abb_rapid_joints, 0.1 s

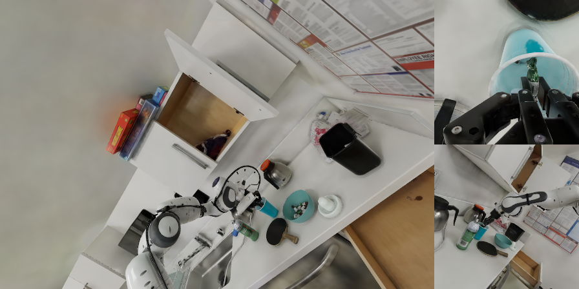R joints 17 31 -1 -104 8 149 -24, 683 210 109, 22 13 -97, -53 85 -1, 14. Camera 106 -659 637, 66 74 -9, 38 -43 -82
MoveAbsJ [16.9,30.7,-0.5,-104.3,8.2,149.4,-23.6], vmax, fine, tool0;
g_MoveTo 13.7;

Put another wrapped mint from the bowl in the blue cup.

MoveAbsJ [16.5,31.8,0.1,-104.5,8.6,150.8,-24.9], vmax, fine, tool0;
g_MoveTo 0.5;
